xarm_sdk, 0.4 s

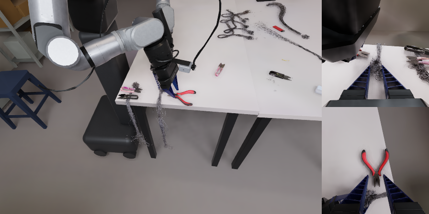R 314 -256 24, 36 -9 -93, -24 -97 0, 45. L 254 -208 9, 3 -85 -53, -100 -4 1, 34. Camera 365 -774 552, -15 63 -76, 99 12 -10
right.set_servo_cartesian([314.3, -256.0, 24.3, -179.9, -21.9, -13.8])
right.set_gripper_position(372)
left.set_servo_cartesian([253.6, -207.6, 9.4, 179.3, -57.9, -87.2])
left.set_gripper_position(281)

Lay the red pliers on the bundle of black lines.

right.set_servo_cartesian([316.2, -257.4, 14.6, -179.9, -21.8, -13.8])
left.set_servo_cartesian([253.7, -208.7, 9.4, 179.1, -57.9, -87.0])
left.set_gripper_position(229)
